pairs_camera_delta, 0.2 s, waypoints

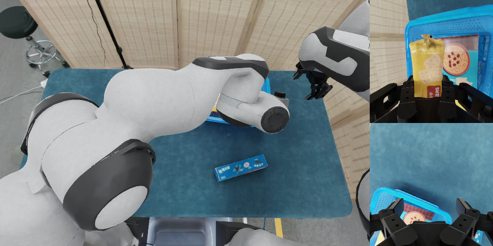R 435 -132 737, -1 38 92, 27 89 -37, 85. L 248 -108 783, 10 -31 95, -12 94 32, 33. Camera 866, 1 -39 -92

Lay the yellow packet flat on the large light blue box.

R: position x=+1 y=+0 z=+0 rotation rx=-0.3 ry=+0.2 rz=+0.0 grip=-1 | L: position x=+11 y=+3 z=+73 rotation rx=+0.8 ry=+0.0 rz=-0.2 grip=-18
